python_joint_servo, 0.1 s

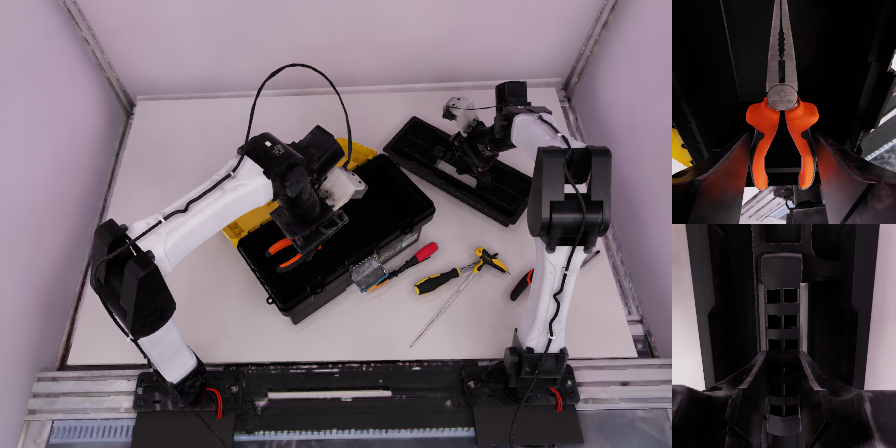R joints -2 123 91 -34 -30 -47, 479 -263 48, 38 48 -80, 78 -62 -1, 25. L joints -44 98 90 -72 2 10, 226 84 168, 10 -17 -98, -82 -58 2, 52. Camera -199 -9 956, 51 3 -86, -1 -100 -4
right.servo_j([-0.039, 2.139, 1.586, -0.597, -0.517, -0.814])
right.gripper.move(0.025)
left.servo_j([-0.774, 1.707, 1.577, -1.263, 0.044, 0.175])
left.gripper.move(0.052)

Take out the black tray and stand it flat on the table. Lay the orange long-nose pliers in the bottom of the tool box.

right.servo_j([-0.040, 2.143, 1.588, -0.601, -0.517, -0.814])
right.gripper.move(0.047)
left.servo_j([-0.762, 1.700, 1.421, -1.074, 0.043, 0.197])
left.gripper.move(0.011)
